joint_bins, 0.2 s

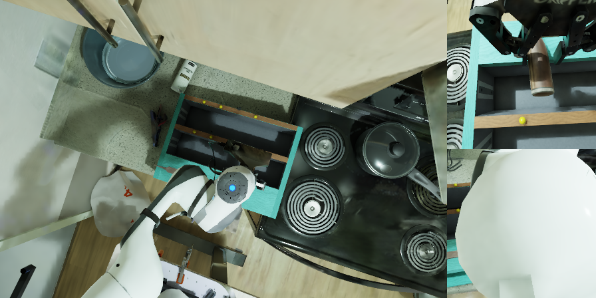R joints 67 30 -77 -120 29 130 155, 580 -75 179, 7 -14 -99, -2 99 -14, 49. Camera 597 6 1172, 4 2 -100, 35 -94 0

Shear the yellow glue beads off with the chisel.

129 129 126 128 130 128 127 144
